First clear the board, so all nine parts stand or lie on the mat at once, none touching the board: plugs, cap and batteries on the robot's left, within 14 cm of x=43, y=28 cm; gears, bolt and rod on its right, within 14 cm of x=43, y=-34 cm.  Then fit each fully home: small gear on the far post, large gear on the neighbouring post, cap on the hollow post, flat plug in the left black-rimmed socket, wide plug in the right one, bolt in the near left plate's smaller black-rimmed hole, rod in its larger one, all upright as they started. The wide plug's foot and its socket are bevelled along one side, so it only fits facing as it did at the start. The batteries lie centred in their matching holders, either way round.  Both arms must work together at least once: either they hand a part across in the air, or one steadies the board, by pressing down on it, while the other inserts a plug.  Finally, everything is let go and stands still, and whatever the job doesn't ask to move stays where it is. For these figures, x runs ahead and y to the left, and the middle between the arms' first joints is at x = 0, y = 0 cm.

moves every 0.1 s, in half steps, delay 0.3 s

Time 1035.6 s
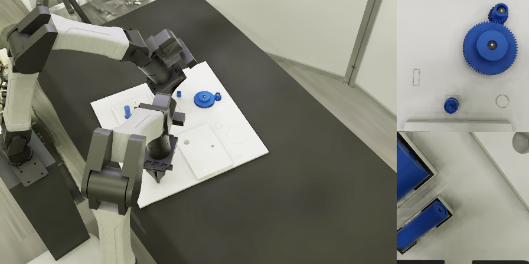C554 R473770405503599511597499477000 L477763469540589520544501410010

R497528490490500503500
R499528490490500501500
R498528492490500501500
R498528492490500503500 L501500502
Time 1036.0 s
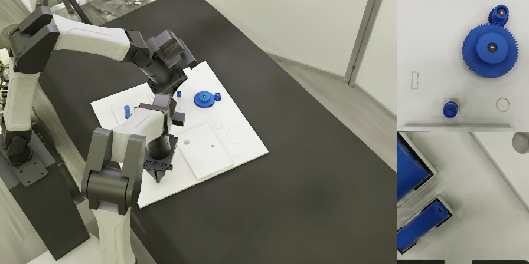C554 R473770405503599511597499477000 L477764470541589521544501410010

R498528492490500503500 L498502501
R498528492490500503500 L498502501
R497528490490500501500 L498502501500500500491
R498528492490500501500
R497528490490500503500 L498500501
R498528492490500503500 L496502501499500503491
